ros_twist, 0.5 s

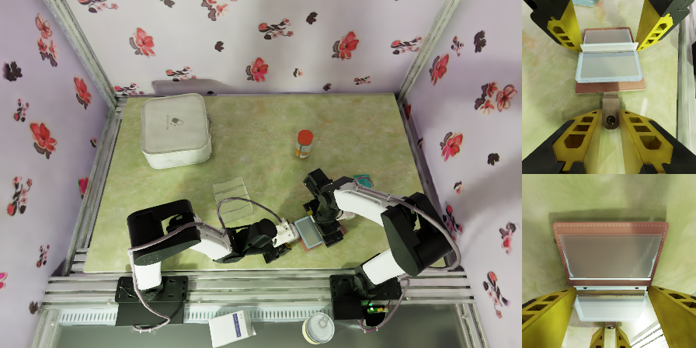R 183 -192 20, -2 4 -100, -91 -40 0, 90. L 140 -85 13, 27 -71 -65, -94 -35 0, 20. Camera -170 0 972, 50 -1 -87, -1 -100 0

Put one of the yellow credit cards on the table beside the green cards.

right_twist: {linear: {x: 0.000, y: 0.002, z: 0.000}, angular: {x: 0.00, y: 0.00, z: 0.02}}
right_gripper: {position: 0.090}
left_twist: {linear: {x: 0.000, y: 0.000, z: 0.000}, angular: {x: 0.00, y: 0.00, z: 0.00}}
left_gripper: {position: 0.016}
